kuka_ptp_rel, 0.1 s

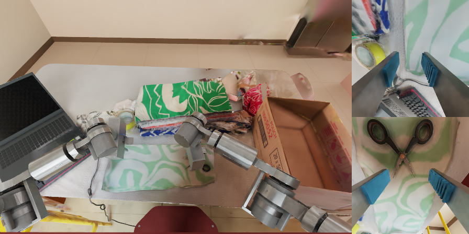R joints 144 -116 31 39 35 -89 -45, 355 -65 58, 0 0 -100, -98 -18 0, 68. L joints -111 -82 148 -98 -7 93 30, 418 227 87, 31 1 -95, -95 -2 -31, 38. Torso joints 256. Base. Head 0 53. Camera 59 -1 755, 61 0 -79, 0 -100 0

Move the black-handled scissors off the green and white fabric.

R: PTP_REL {A1 1.31, A2 -0.02, A3 -4.57, A4 -3.25, A5 4.90, A6 3.34, A7 -0.16}
R: GRIP(64.3)
L: GRIP(37.7)
